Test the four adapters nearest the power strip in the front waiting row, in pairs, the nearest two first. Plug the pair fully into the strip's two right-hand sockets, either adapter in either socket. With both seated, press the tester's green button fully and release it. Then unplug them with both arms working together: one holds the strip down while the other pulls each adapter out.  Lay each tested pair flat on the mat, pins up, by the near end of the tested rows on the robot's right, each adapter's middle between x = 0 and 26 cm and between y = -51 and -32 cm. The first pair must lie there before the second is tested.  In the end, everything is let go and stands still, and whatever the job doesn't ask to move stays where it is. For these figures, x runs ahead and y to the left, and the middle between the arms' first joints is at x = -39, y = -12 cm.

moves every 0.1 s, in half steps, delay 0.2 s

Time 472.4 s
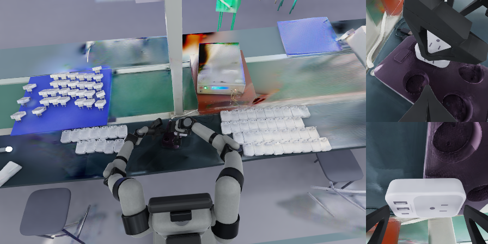C557 R491799427505593535401500516089e547722350 L468799425583550525529501404000e418738330

R500510500 L500504500
R500510500 L500506500
R500512502 L500506500
R502510501 L501506498
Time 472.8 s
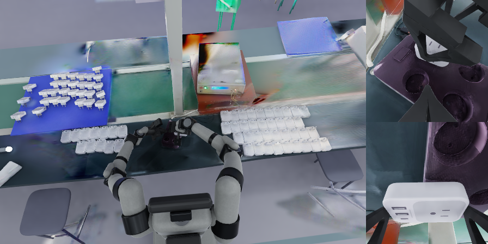C557 R490800428505593536401499516089e547723350 L468800425583550525529501404000e418739330

R500504500 L500506500
L500508500
L500508500
L501510498
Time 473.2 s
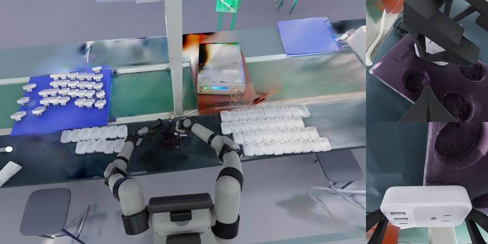C557 R491801428505593535401499516089e546723350 L468801425583550525529501404000e419739330

L501510498
L502510500
L502508500
L501512498
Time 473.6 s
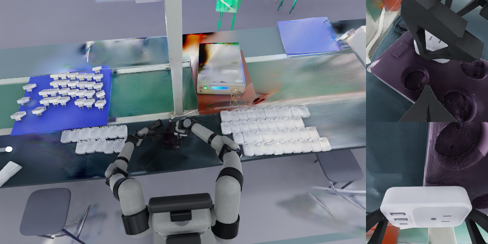C557 R491802428505593535401500516089e546723350 L468802425583550526529501404000e420740330

L500512498
L499510496
L501512494
L499510496
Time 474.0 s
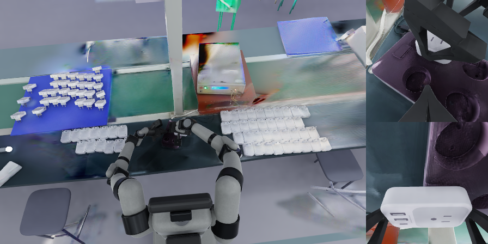C557 R491802428505593535401500516089e546723350 L469802426583549526529502404000e421740331

L501510496
L499510494
L500500500500500500500
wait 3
R500500500500500500460 L500506498
R500500500500500500460 L500510498
R500500500500500500460 L499514496
R500500500500500500460 L499516494
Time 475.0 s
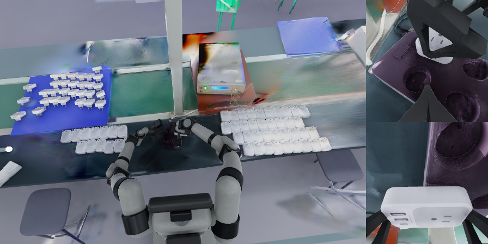C557 R491802428505593535401500516081e546723350 L469802426583549526528502404000e421740331

R500500500500500500460 L499514494
L499514494
L499514494
L499514494
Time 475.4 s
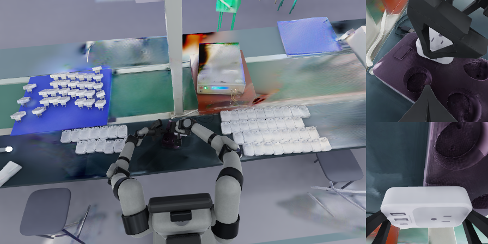C557 R491802428505593535401500516081e546723350 L469802426583549526528503404000e421740331

L500514492
L500514492
L500514492
L500514492
R500490500 L500514492
R500480500 L500514492
R498470499 L500514492
R498462500 L498514492
R497456505 L498514492
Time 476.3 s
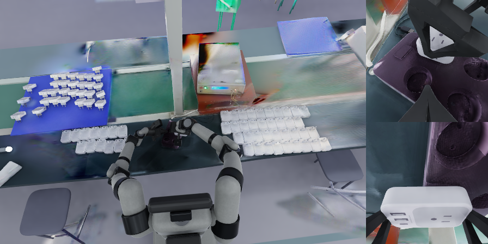C557 R491799427505594535401499516081e547722350 L469802426584548526528503404000e421740331

R499464502 L499512494
R500466500503500503490 L492498494494498499500
R502466501503502505490 L482484492491498498500
R507466503510504518490 L471468490478498487500
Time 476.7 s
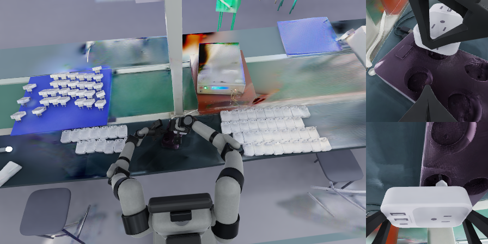C557 R490794427504593535401498515081e550720350 L469802426584549526528502404000e421740331

R509464504519504530490 L465450498469496474500
R515462501527506543490 L470432503459494464500
R523468495526508551490 L473418506455494459500
R528470489529506553490 L490416500453494458500
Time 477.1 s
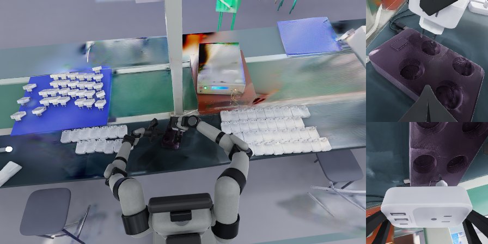C557 R489784429485587547404475514081e561719346 L463798422590541517529475408000e419738331

R530466489531506552490 L511418493453496456500
R532462488531508554490 L527424485453496456500
R531464484530508557490 L534426486453494456500
R536474477529506555490 L539432481453496458500
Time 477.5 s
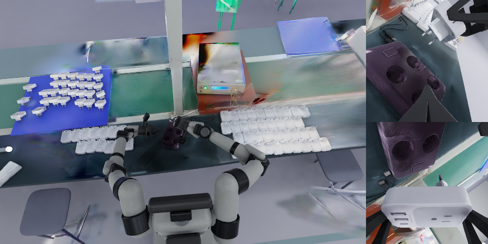C557 R492774426453558567426433505081e576724334 L464783419598514511517432429000e419734333

R535478473529506555490 L540440476451496458500
R532480472529506553490 L540444476451494458500
R531478474528506551490 L541452472449494458500
R526482478522504542490 L548458476457496465500
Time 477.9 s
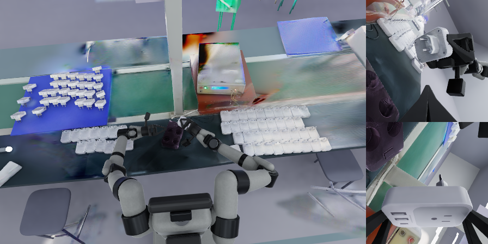C557 R498768422439520577457410489081e582731325 L473771414598487514494409458000e418737331

R522486480516504535490 L554458485465498471500
R518490488512504524490 L562460502481498482500
R515492494508506517490e496542474 L569462513496498491500
R508496500504504509490e494542475 L557464515503500493500
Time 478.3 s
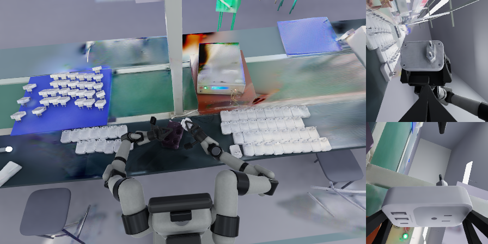C557 R501765418438499578475405479081e583737320 L482767411595477520481404479000e419741329

R497502495 L540468513
R489506490 L519478510
R495500497 L504484509
R496498499 L502484508
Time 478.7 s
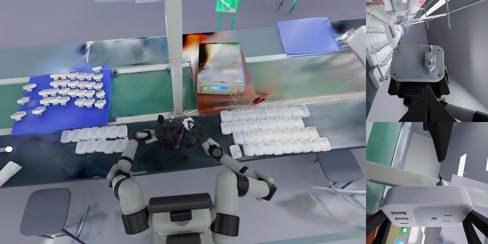C557 R503765418440495580479405478081e582742317 L491764412595475519479405479000e422743329

L501484506
L499484506
L500484508
L499492504
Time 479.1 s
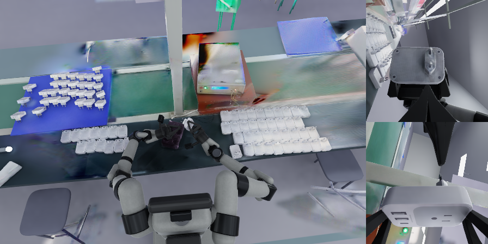C557 R503765418440495580479405478081e582742317 L491764412595474519478405479000e422743330

L501492504
L500494502
L500496502
hold
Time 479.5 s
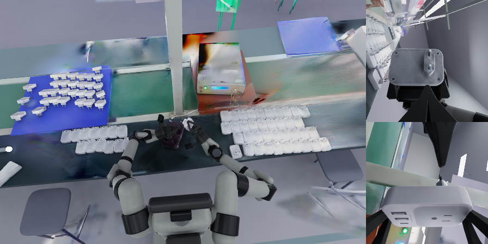C557 R503765418440495579479405478081e582742317 L491763413594474520478405478000e422743330

L500498500500500500538
L500498500500500500538
L500500500500500502530
L500500500500500502510
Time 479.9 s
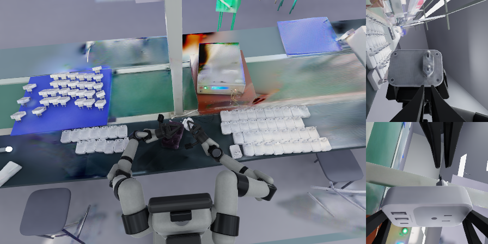C557 R503765418440495579479405478081e582742317 L491763413594474520478405478028e422743330

hold
hold
hold
L512496507
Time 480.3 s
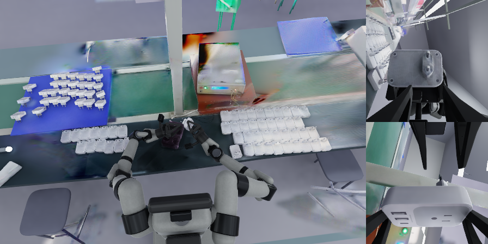C557 R503765418440495579479405478081e582742317 L491763413595474519479405478037e423743331

L522492515
L534488523
L537488524
L530492522
L521492520
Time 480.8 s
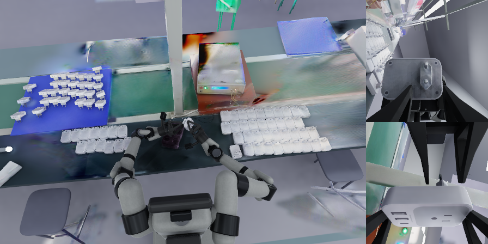C557 R503765418440495579479405478081e582742317 L497760417594473519478405478037e426741333

L509496512
L503500505
hold
hold
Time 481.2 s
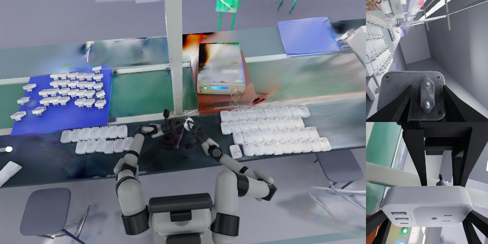C557 R503764418440495579479405478081e582742317 L499760419595474519479405478037e429740336

hold
hold
hold
hold
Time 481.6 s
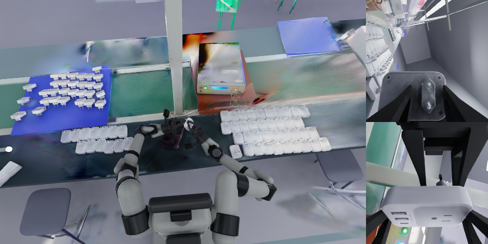C557 R503764418440495579479405478081e582742317 L499760419595475520479405478037e429740336

hold
L500500500500500500463
L500500500500500500463
L500500500500500500477
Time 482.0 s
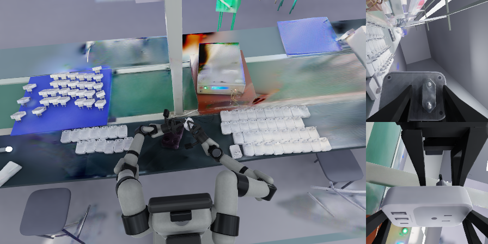C557 R503765418440495580479405478081e582742317 L499760419595474520479405478019e429740336

L500500500500500500487
L500500500500500500487
L500500500500500500487
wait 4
R500500500500500500514
R500500500500500500509
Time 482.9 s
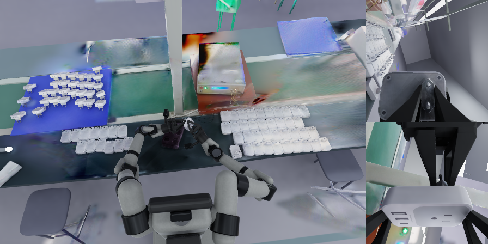C557 R503765418440495580479405478081e582742317 L499760419595474520479405478014e429740336

R500500500500500500509
hold
hold
hold
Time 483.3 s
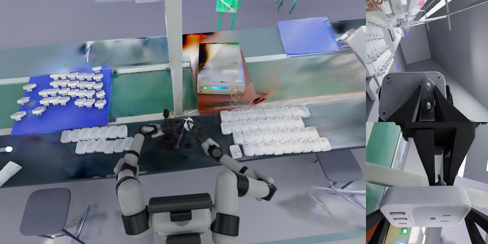C557 R502764418440495579479405478089e583741317 L499760419595474520479405478014e430740336

hold
R514498491497500497500 L493500504
R526494481497500495500 L486502509
R530478481491496478500 L480512513505500505490
R527464485484494465500e550422486 L480524513509502510490
R525438494480490449500e551388496 L502542501521506520490
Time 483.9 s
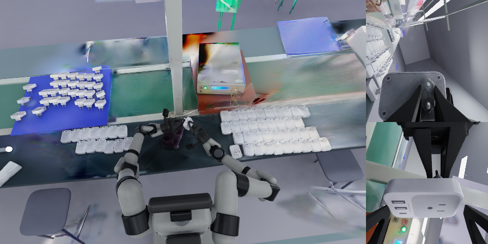C557 R505763415438501579474405481090e587735316 L497761420595475519480405477014e431738338

R521430495478488441500 L525550494533510527490
R520428497475486438500 L567550470541516534490
R520424506476488440500 L596548453544516539490
R521420520478488440500 L610536443547516542490
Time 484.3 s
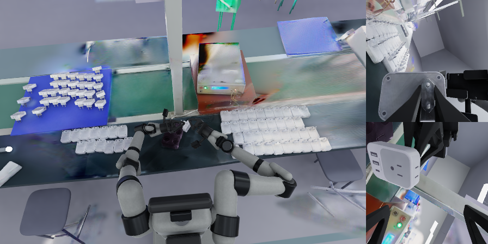C557 R509752413439539569441420493090e594716317 L500771419599491510496409459014e432736339

R519424528478486440500 L603538439545516543490
R518426541478488441500 L597536442545514543490
R506426544479486443500 L602530443545514543490
R500428543479486447500 L606526442545516543490
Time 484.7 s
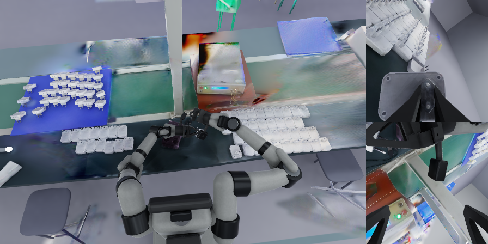C557 R515741418460574554412453499090e589701325 L523778408598520500515430431014e433740337

R495432542480486451500 L611524441547518542490
R491448533482486459500 L615518446550518540490
R488456529485488464500 L615520446548518540490
R490468519490490476500 L596538453544516539490
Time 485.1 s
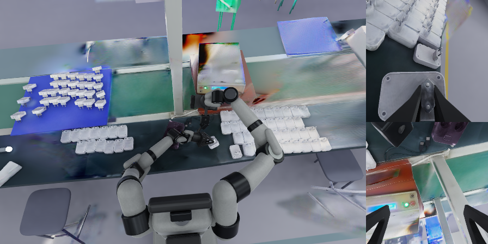C557 R518729427489592538401490496090e572692340 L547786395585553502524467409014e442739338

R488476511494492483500 L577554461542516537490
R493488504496496493500 L541568480531510528490
R496496501 L514572491519506520490
R497500497e497486497 L502554501510502508490
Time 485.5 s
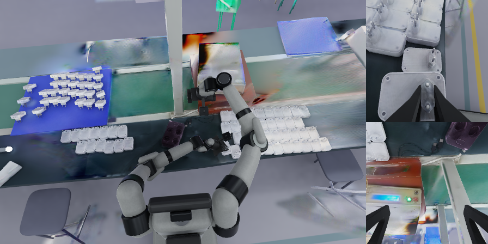C557 R517725430497594534400500493090e562687346 L560795388572569510519494402014e453738340

Re499484494 L501544494
R502494500 L506518492
R502494501 L508504492
L507500494
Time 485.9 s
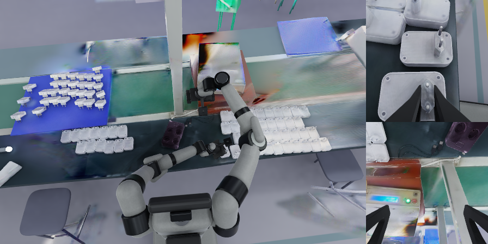C557 R516726429497594534400500492090e561685346 L558804390569572513520499402014e457739339

L503502495
L503502495
L503502495
L501504496
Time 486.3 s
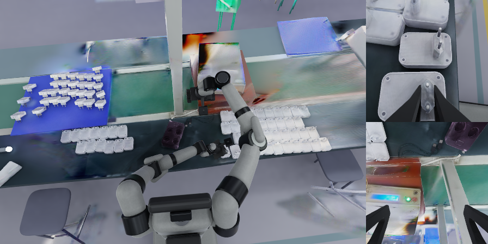C557 R516725429497594534400500492090e561685346 L559804390569571513519500402014e457739339

L501502496
hold
hold
hold
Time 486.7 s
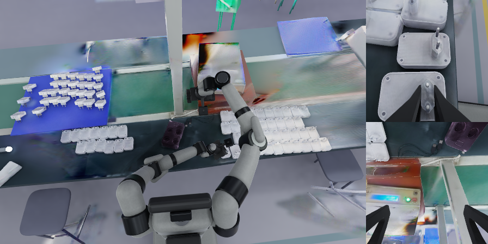C557 R516725429497594534400500492090e561685346 L559804389569571513519500402014e457739339

hold
L500504498500502502490
L499508496502504501490
L500508498
L500508500
L498512500
L501510498
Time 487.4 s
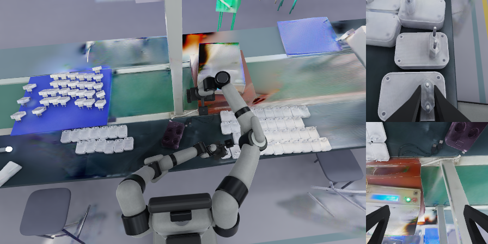C557 R516725429497594534400500492090e561685346 L559806389569571513517501402014e457740339

L503508497
L504508499
L502510500
L500514498
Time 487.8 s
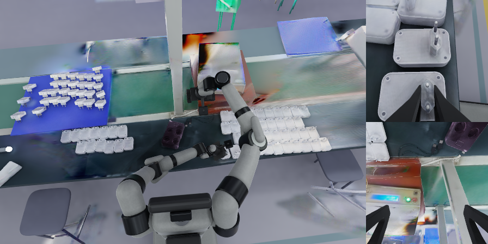C557 R516725429497594534400500492090e561685346 L560807389569571513517502401014e458740339

L497516497
L495516497
L500500500500500500490
hold
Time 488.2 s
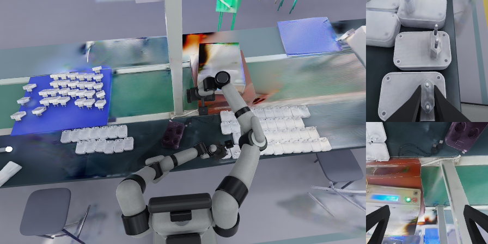C557 R516725429497594534400500492090e561685346 L561807389570570514517502401014e459740339

hold
L498504500
L498504500500500500525
L498504500500500500525
L498502500500500500521
L498500500500500500505
hold
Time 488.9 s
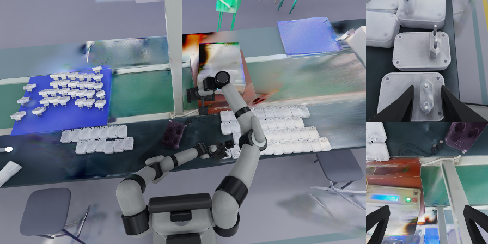C557 R516725429497594534400500492090e561685346 L561807389570570513516503401037e458740339

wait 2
L494484501
L488468501
L473448500499500504500
L457438502498498509500
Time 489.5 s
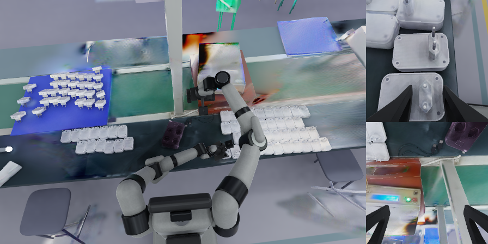C557 R516725429497594534400500492090e561685346 L561804388571569513516502401037e456739339

L432426506499500515500
L408422511498500519500
L382432523499498521500
L370446524498498519500
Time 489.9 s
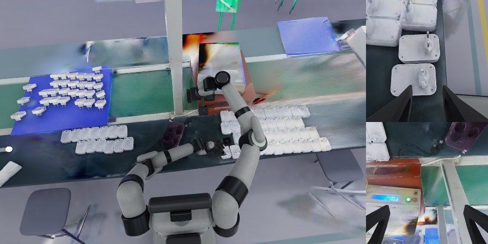C557 R516725429497594534400500492090e561685346 L550790387565575511514502401037e445732341

L359462523497498521500
L356466525497498521500
L358466527498500519500
L358470527498500519500
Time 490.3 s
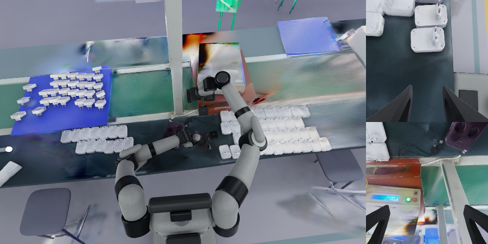C557 R516725429497594534400500492090e561685346 L525781391555583509513502401037e430719341

L358478527499498521500
L361480528499500521500
L362488526498502519500
L360492527498500519500
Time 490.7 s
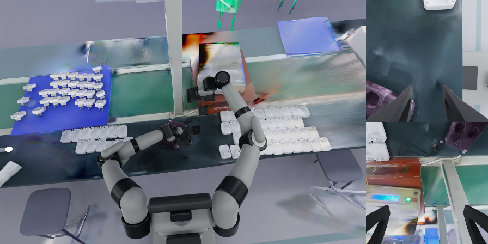C557 R516725429497594534400500492090e561685346 L495776396542590506511501401037e416705335

L357502529499498521500
L357506529499500521500
L359508529498500519500
L361510528498500519500
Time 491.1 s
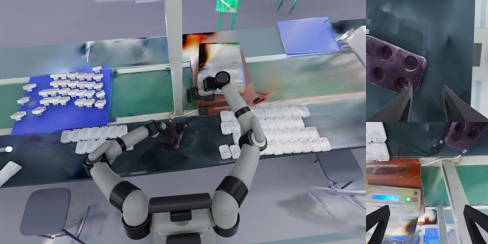C557 R516725429497594534400500492090e561685346 L468776401530595504510501400037e410698330

L361514528498500519500
L363518528498500519500
L365520528496500519500
L367520529496500519500
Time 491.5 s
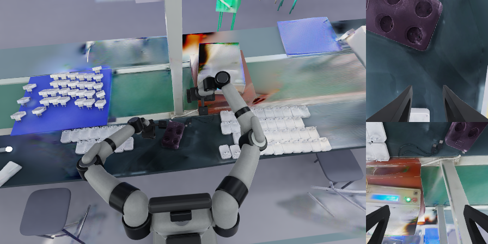C557 R516725429497594534400500492090e561685346 L441779407517598503508502400037e407696327

L371518530498500517500
L373522528498500517500
L396532522497502515500
L418540519496502511500
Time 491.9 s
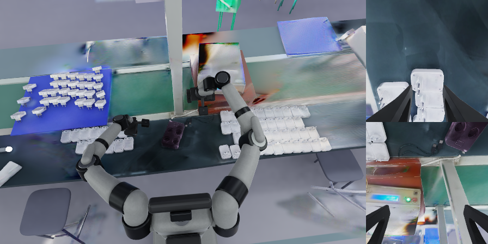C557 R516725429497594534400500492090e561685346 L416782413505600502509502400037e407698328

L462554511
L491564504
L510554500
L513536503
